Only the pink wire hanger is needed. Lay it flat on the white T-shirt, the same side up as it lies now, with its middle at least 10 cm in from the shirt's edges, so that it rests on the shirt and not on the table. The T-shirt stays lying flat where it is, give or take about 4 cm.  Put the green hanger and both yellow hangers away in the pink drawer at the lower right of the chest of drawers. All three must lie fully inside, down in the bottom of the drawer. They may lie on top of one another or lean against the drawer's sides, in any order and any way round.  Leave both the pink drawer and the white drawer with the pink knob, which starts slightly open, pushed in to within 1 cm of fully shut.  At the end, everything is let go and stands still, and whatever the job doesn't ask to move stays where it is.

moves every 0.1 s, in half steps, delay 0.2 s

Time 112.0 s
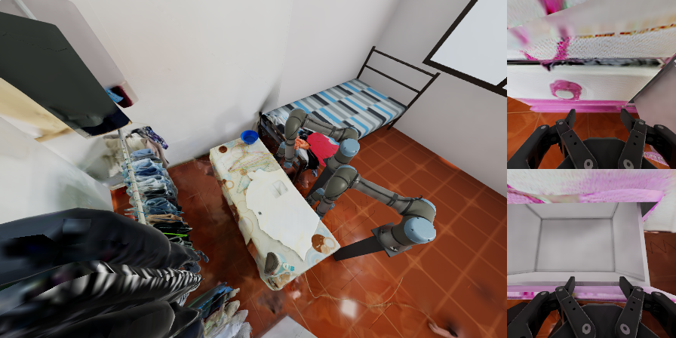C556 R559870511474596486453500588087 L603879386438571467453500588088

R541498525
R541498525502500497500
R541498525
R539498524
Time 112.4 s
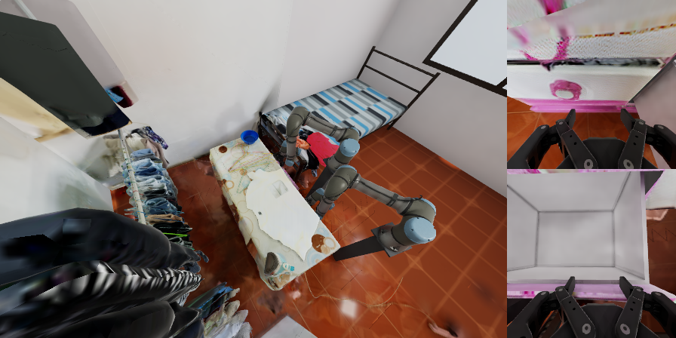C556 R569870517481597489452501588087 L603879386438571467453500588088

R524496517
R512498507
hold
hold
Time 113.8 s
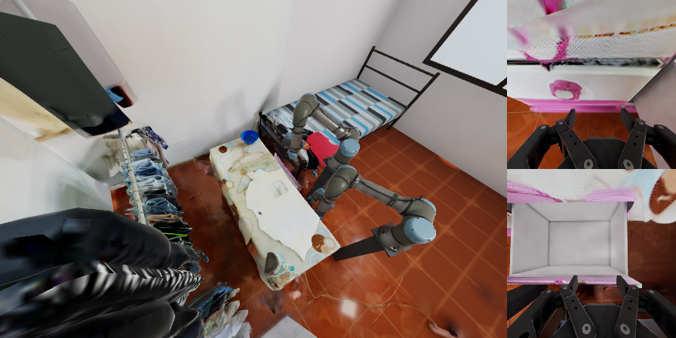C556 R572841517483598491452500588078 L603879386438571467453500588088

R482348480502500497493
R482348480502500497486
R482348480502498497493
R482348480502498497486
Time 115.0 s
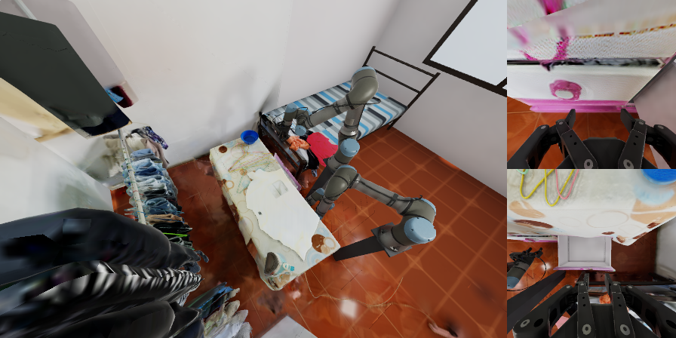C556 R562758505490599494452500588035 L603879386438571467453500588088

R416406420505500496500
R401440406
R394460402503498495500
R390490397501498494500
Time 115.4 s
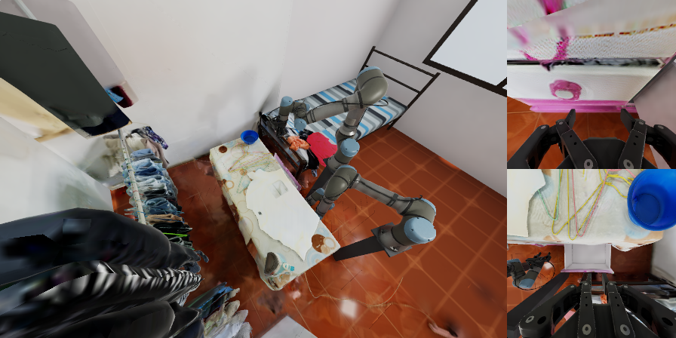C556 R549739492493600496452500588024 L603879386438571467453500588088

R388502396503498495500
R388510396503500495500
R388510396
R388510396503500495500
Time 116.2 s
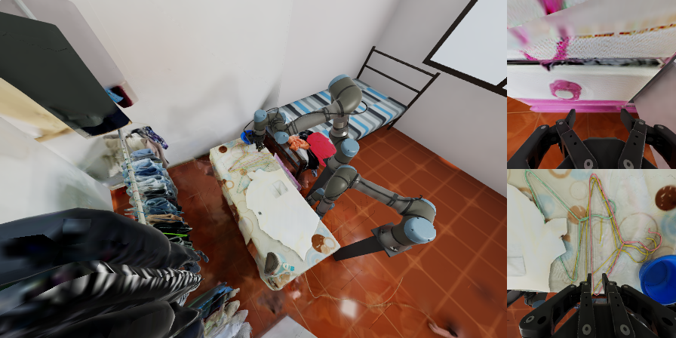C556 R509738455499600500451500587024 L603879386438571467453500588088

R482570484
R498540499
R500518500
hold
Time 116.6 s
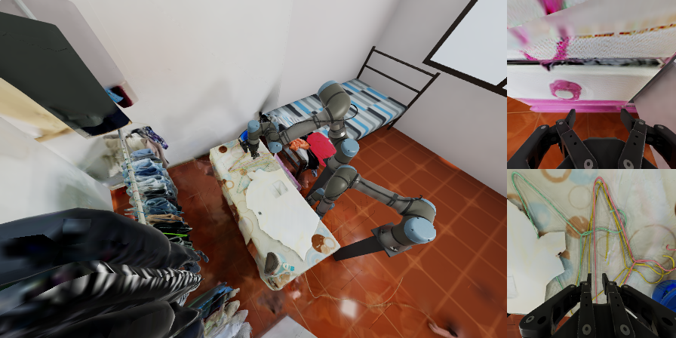C556 R502751449499600500451500587024 L603879386438571467453500588088

hold
R504518500501498498500
R506536501
R506542501
R503536499
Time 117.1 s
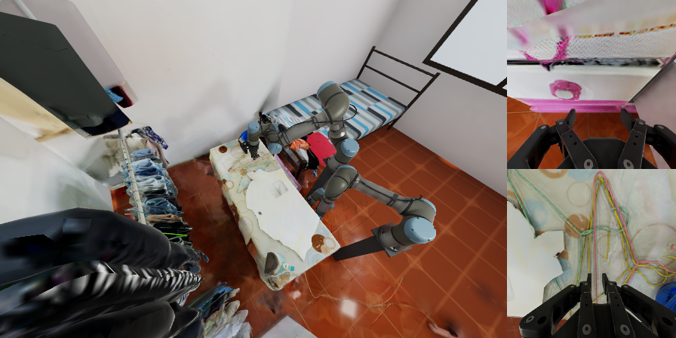C556 R502753449500600500450500587024 L603879386438571467453500588088

R500524500
R500516500
R500508500
R501506498
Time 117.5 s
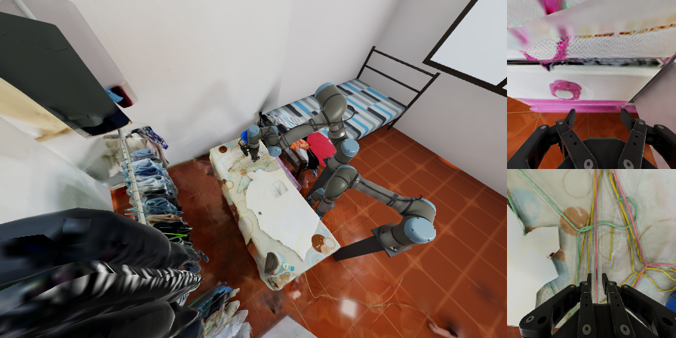C556 R503759449500600500450500587024 L603879386438571467453500588088

R500504500500498500475
R500504500500498500475
R500502500500498500476
R500502500500500500492
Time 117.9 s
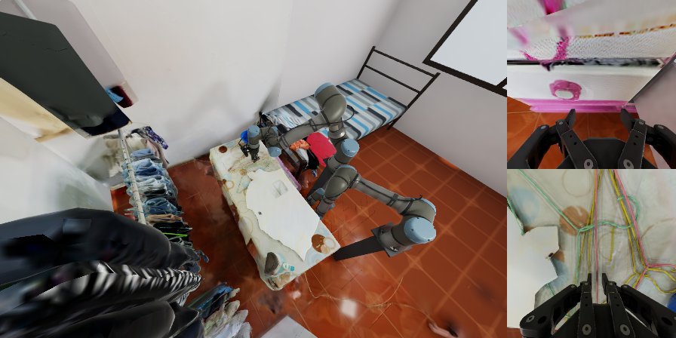C556 R503760449500600500450500586016 L603879386438571467453500588088

R500498500
R500496500
R500488500
R500478500
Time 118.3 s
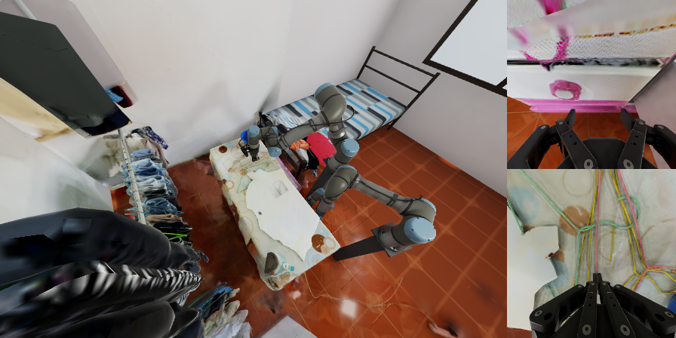C556 R503760449500600500450500586004 L603879386438571467453500588088

R497460498
R495450497
R490436494
R485430491
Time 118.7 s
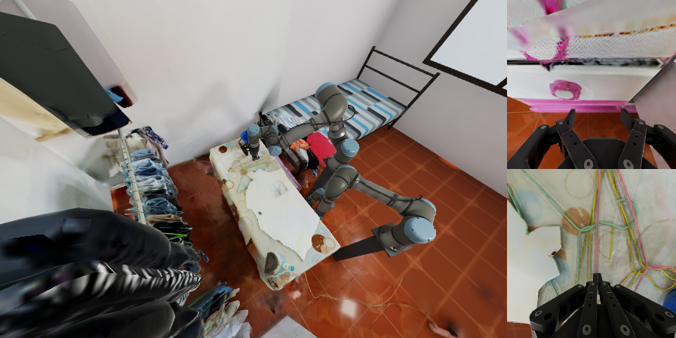C556 R503756449501600500450500586004 L603879386438571467453500588088

R488408493
R493396496
R498424499
R498466499
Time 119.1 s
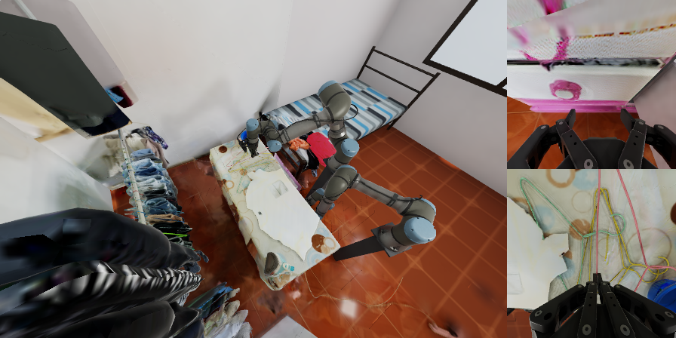C556 R501743448501600500450500586004 L603879386438571467453500588088

R500496500
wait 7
R517502480500490500496
R535502463501480498496
R562504430503466499496
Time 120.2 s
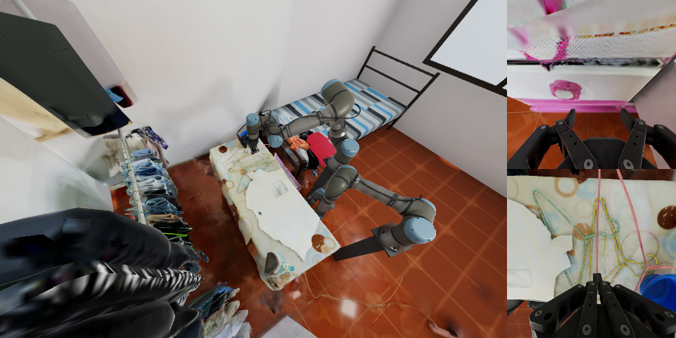C556 R501736448500600500449500586004 L603879386438571467453500588088

R576504415502458501496
R589506402502450501496
R589504402500448500496
R588504399502448501496
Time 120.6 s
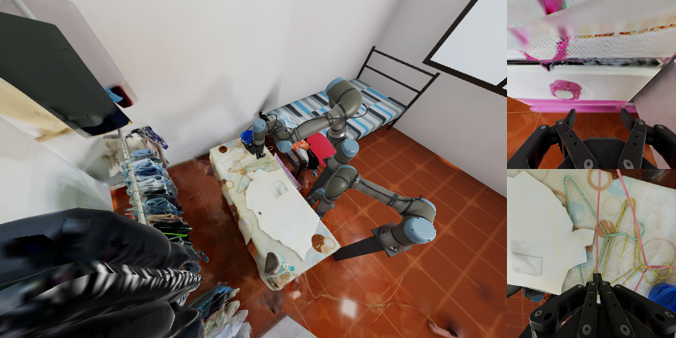C556 R512737435500600501432499573004 L603879386438571467453500588088

R588504399502448501496
R590504400502448501496
R590504400501448498496
R590506400500450500496
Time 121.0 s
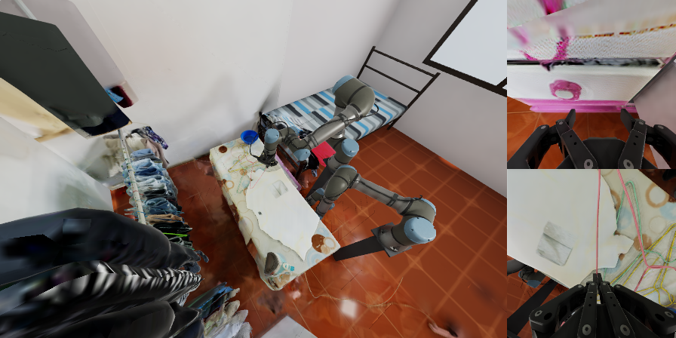C556 R528738417499600502412498547004 L603879386438571467453500588088

R590506400502450501496
R590506400502450501496
R591504399502448501496
R590504400502448501496
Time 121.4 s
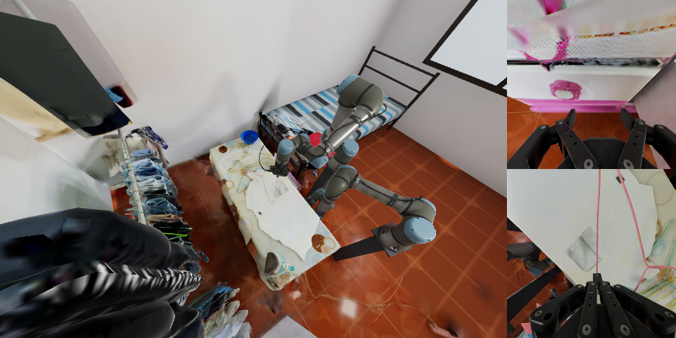C556 R545739399498600502401498516004 L603879386438571467453500588088

R590504400502448501496
R584514406503446499496
R579524410503446499496
R557550439500464500496
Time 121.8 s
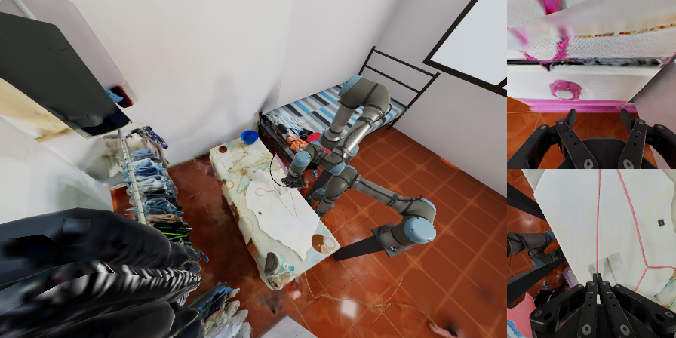C556 R561739380497600502401498483004 L603879386438571467453500588088

R537570459500486500496
R516582486
R507576493
R501556503
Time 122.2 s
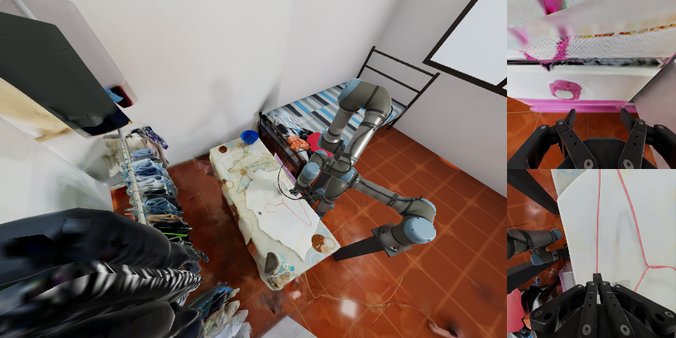C556 R571748369497600502407497464004 L603879386438571467453500588088

R501540503
R501530503
R500530500
R500522500500500500521
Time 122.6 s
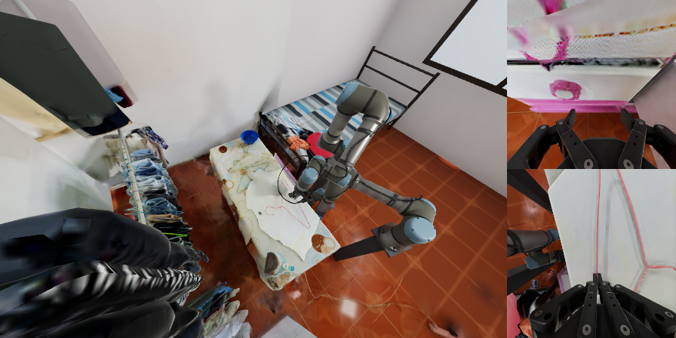C556 R571758369497600502407498464004 L603879386438571467453500588088

R500512500500500500521
R501504503500500500520
R501504503503500499509
hold
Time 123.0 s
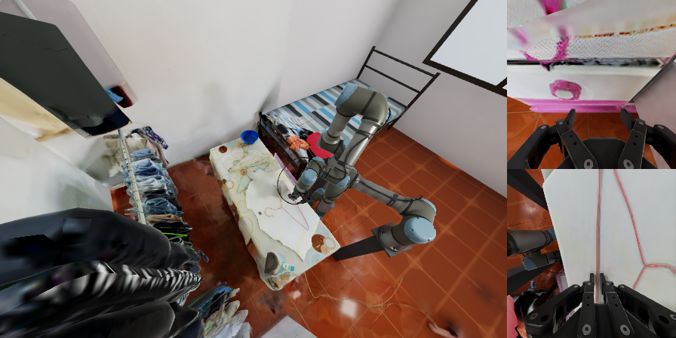C556 R571761369496600502407497464020 L603879386438571467453500588088

hold
hold
hold
R500476500
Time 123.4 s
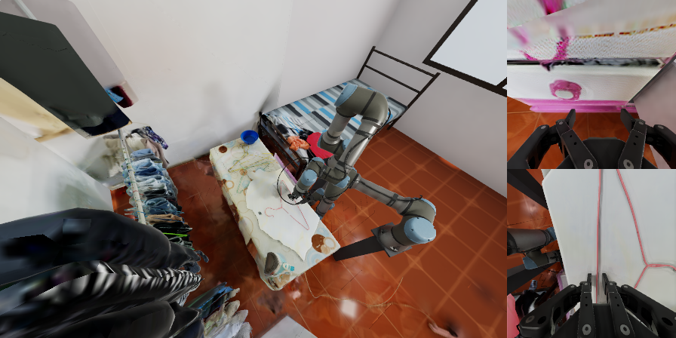C556 R571761369497600503407498464024 L603879386438571467453500588088

R500454500
R497420501
R493408503
R450420535500492500500
R410444566498484499500
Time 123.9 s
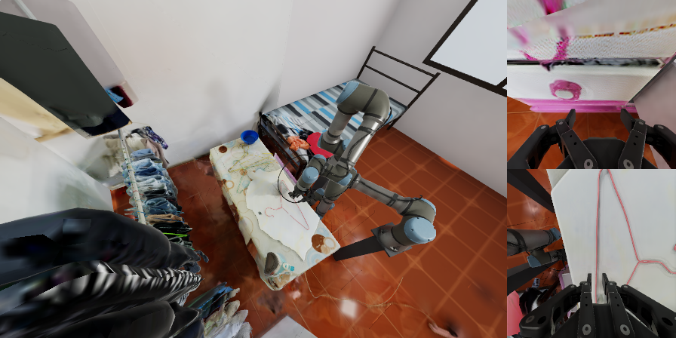C556 R571752369497600503407498464024 L603879386438571467453500588088

R376474590498480499500
R374486589499480497500
R372496593501480498500
R372494593501478498500
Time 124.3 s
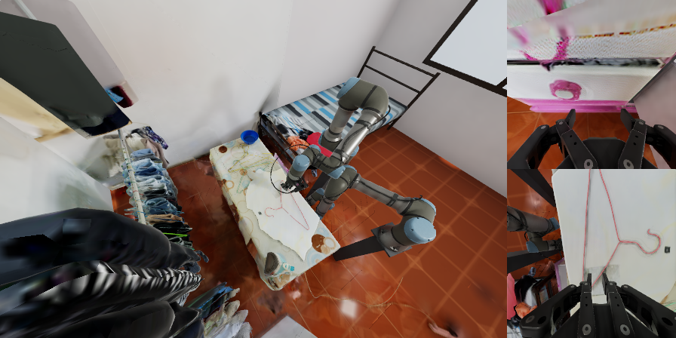C556 R555743381497600502410498456024 L603879386438571467453500588088

R374494594498478499500
R372494593499478497500
R375496592499480497500
R373496591501480498500
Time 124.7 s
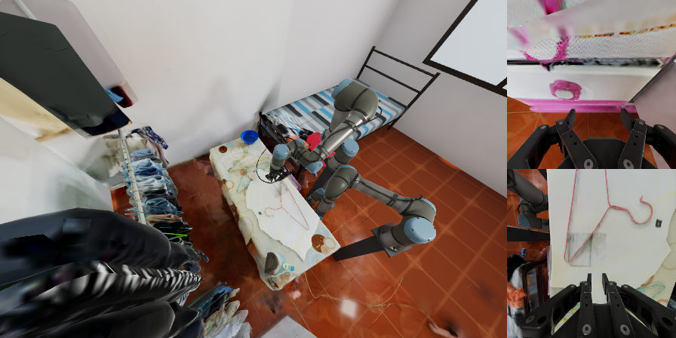C556 R531742397498600501417499444024 L603879386438571467453500588088

R375494592498480499500
R374494594499478497500
R374496594499478497500
R372498593499478497500
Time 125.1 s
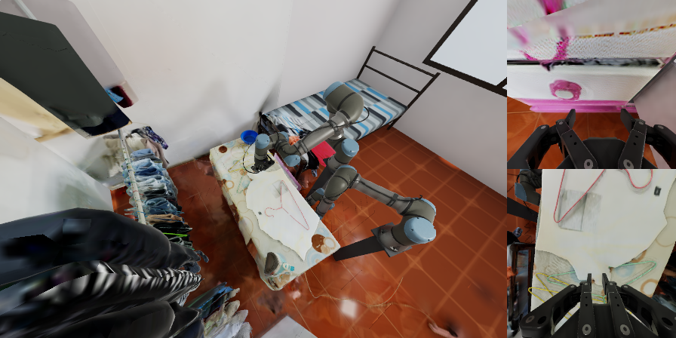C556 R508740414499600500425499434024 L603879386438571467453500588088

R392528579498482499500
R411558568500486500500
R455576535501492498500
R479570515
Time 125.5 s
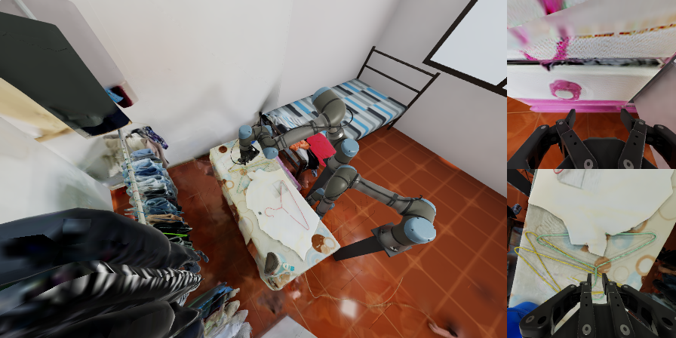C556 R487743430500600500434500425024 L603879386438571467453500588088

R500542500
R502520501
hold
hold
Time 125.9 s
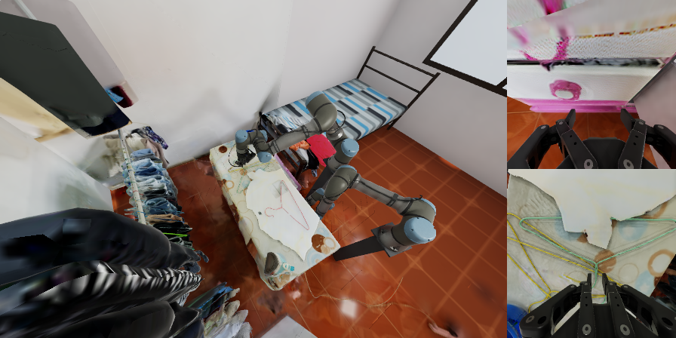C556 R482753433500600500436500423024 L603879386438571467453500588088

R502516501
R500532500500502500500
R500538500
R500532500
R500522500
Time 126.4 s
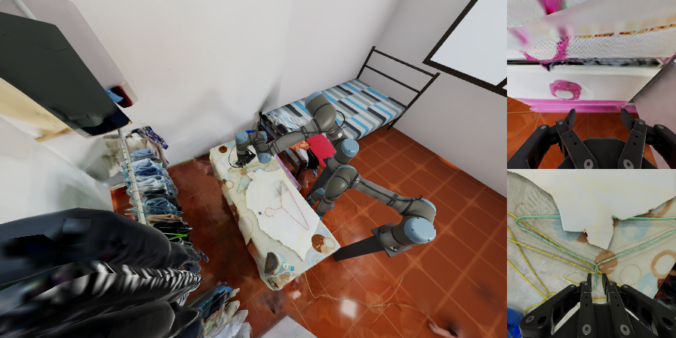C556 R482756433500600500436500423024 L603879386438571467453500588088

R500516500
R500508500
R500506500
R500504500500500500476
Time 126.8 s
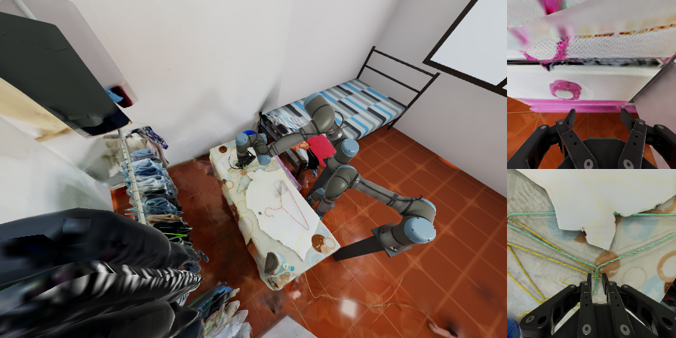C556 R482760433500600500436500424024 L603879386438571467453500588088

R500504500500500500476
R500502500500500500476
R500500500500500500492
R498496503500500500495
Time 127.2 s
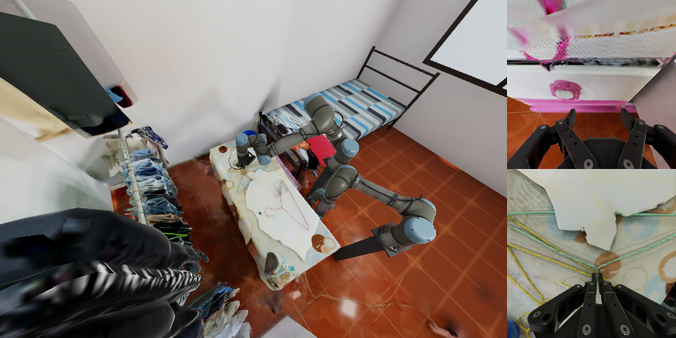C556 R482761433500600500436500424006 L603879386438571467453500588088

R495490504500500500495
R481484516500500500495
R467482527
R453478542
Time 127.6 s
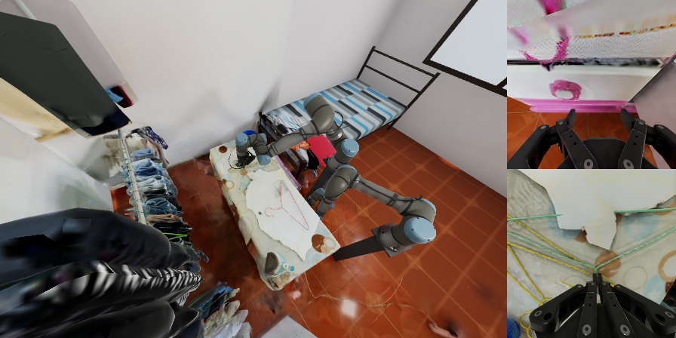C556 R482760433500600500436500424004 L603879386438571467453500588088

R447476547
R453450542
R464428532
R482400515
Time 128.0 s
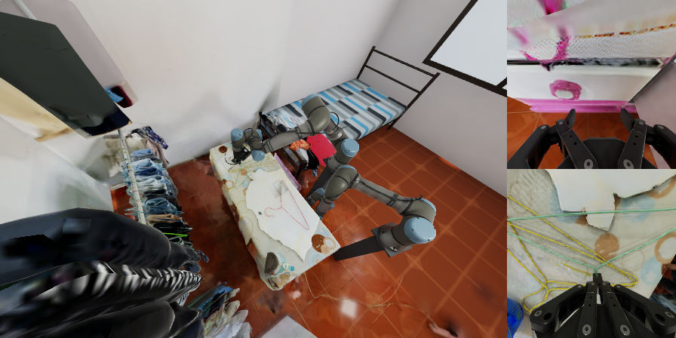C556 R474756440500600500436500424004 L603879386438571467453500588088

R491384506
R497418501
R497460501
R500496500
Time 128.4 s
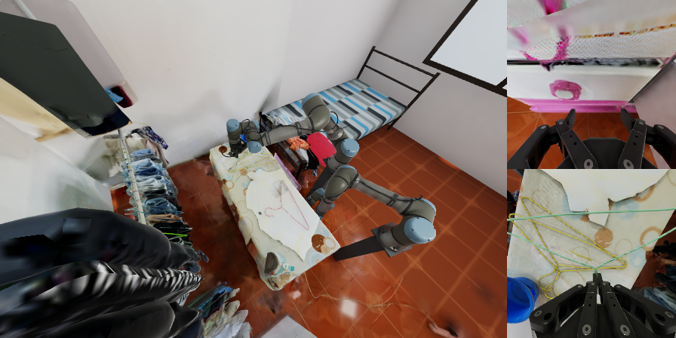C556 R470740443501600500436501424004 L603879386438571467453500588088

hold
hold
R498494499
R498494499
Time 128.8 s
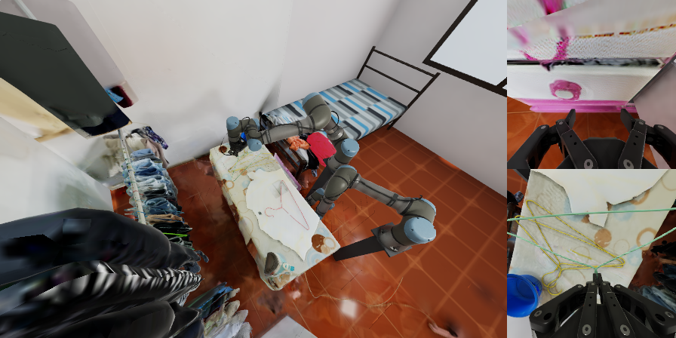C556 R471738443501600500436501424004 L603879386438571467453500588088

R500496500
hold
hold
hold
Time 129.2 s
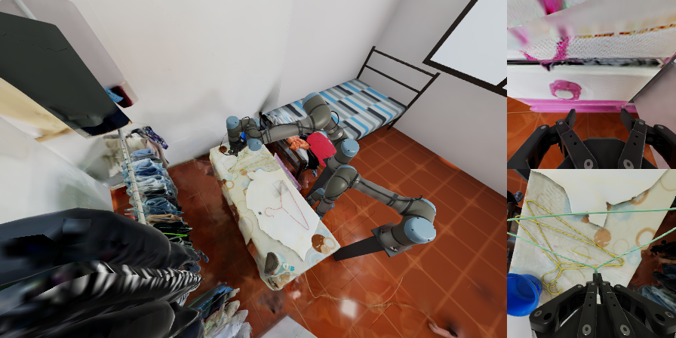C556 R470737443500600500436500424004 L603879386438571467453500588088

hold
R524502510500514500495
R548504520500526500496
R589502538500548500495
R609500548499558502495
R627500557497570501495
R629500558497570501495
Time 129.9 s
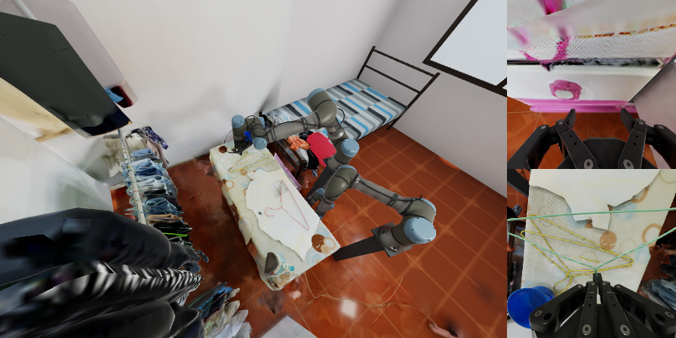C556 R481737448500600500422500438004 L603879386438571467453500588088

R631502558498572499496
R631502558500570500495
R630502556500570500495
R631502558500570500495
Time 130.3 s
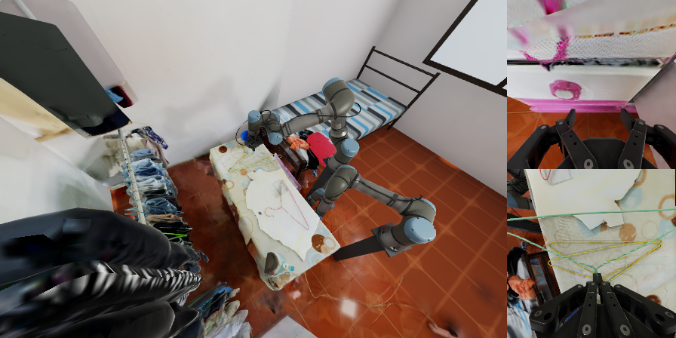C556 R505738458500600499403500478004 L603879386438571467453500588088

R631502558498570499495
R631500558499570502495
R630502556499572502495
R631502558499572502495
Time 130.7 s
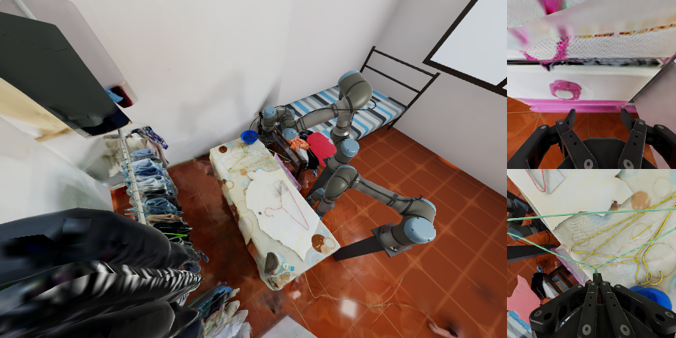C556 R529738469500600499402500522004 L603879386438571467453500588088

R630502559498572499495
R631502558498570499495
R626514554498574499495
R623526552500578500495
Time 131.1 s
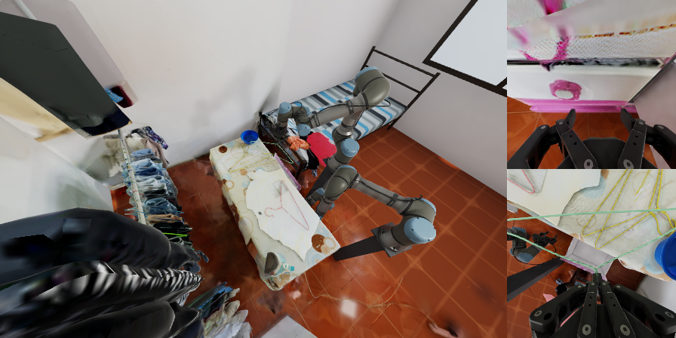C556 R553738479498600498422500563004 L603879386438571467453500588088

R596564543501558498496
R572594532502536497495
R534628517503512495495
R515640507504506493495
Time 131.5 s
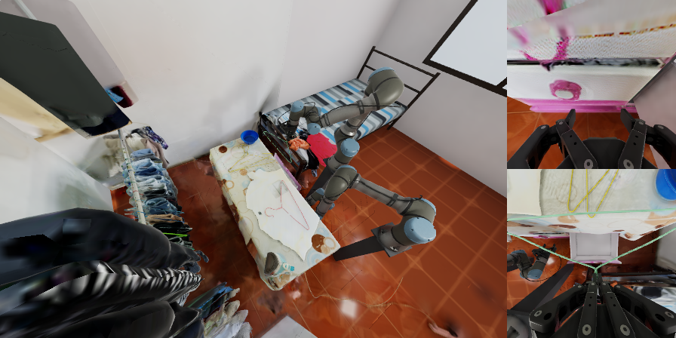C556 R573745488498600499455500589004 L603879386438571467453500588088

R497646498504500493495
R498646496502500492495
R496644495502500492495
R498646496502500492495
